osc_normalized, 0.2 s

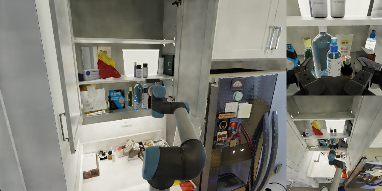R 587 -14 713, 97 -10 -21, -11 -99 0, 85. Camera -471 379 992, 91 -31 -27, -32 -95 0

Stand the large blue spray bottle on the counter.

[0.165, -0.016, -0.028, 0.002, 0.004, -0.001, -1.00]
